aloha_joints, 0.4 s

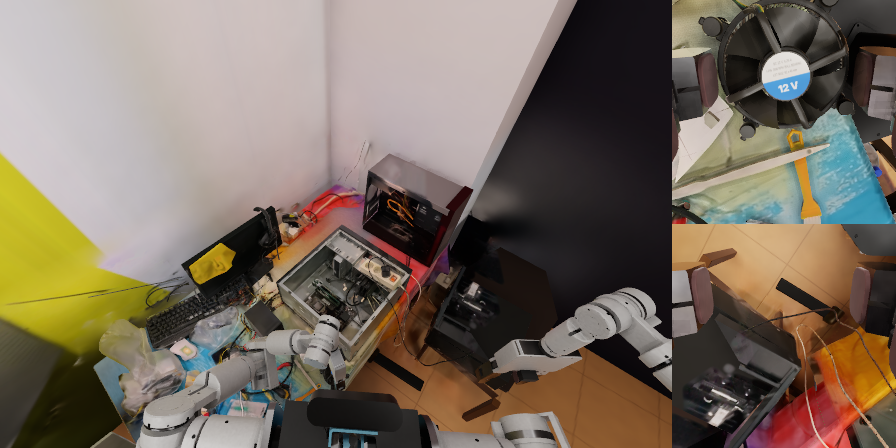R joints 82 40 108 106 -50 86 -158, 230 -475 309, 1 0 -100, 1 100 0, 101. L joints -125 -107 165 -112 -43 128 -41, 278 50 43, -4 -3 -100, -91 -41 5, 102. Camera -41 29 1313, 66 4 -75, 6 -100 0
[-2.181, -1.875, 2.881, -1.958, -0.752, 2.237, -0.707, 1.00, 1.437, 0.698, 1.881, 1.843, -0.880, 1.492, -2.756, 1.00]

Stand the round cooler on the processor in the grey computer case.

[-2.179, -1.876, 2.880, -1.958, -0.749, 2.240, -0.706, 0.81, 1.437, 0.698, 1.881, 1.843, -0.880, 1.492, -2.756, 1.00]
